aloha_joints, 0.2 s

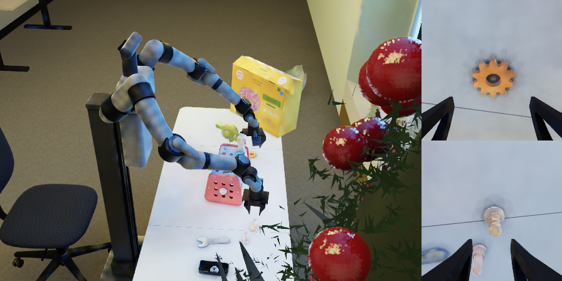R joints -44 31 -56 -71 -19 30 -63, 514 -203 91, 1 1 -100, 100 -7 1, 38. L joints -48 34 -66 -56 -4 21 -53, 482 309 59, 0 0 -100, -97 -22 0, 76. Camera 500 -1527 1342, -10 82 -56, 99 12 0
[-0.839, 0.588, -1.155, -0.976, -0.066, 0.366, -0.918, 0.85, -0.763, 0.549, -0.984, -1.239, -0.325, 0.529, -1.099, 0.42]

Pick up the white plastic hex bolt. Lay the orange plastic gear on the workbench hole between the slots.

[-0.823, 0.572, -1.143, -0.951, -0.080, 0.355, -0.911, 0.79, -0.746, 0.534, -0.967, -1.206, -0.339, 0.501, -1.089, 0.44]
